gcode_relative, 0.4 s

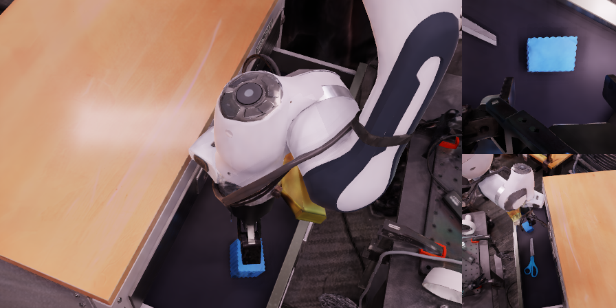R 424 207 -102, 0 0 -100, -39 92 0, 79. Camera 313 591 713, 19 -53 -83, -94 -34 0

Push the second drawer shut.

G91 G1 X-24.9 Y11.3 Z0.9 A-3.5 B0.2 C0.1 S38.2
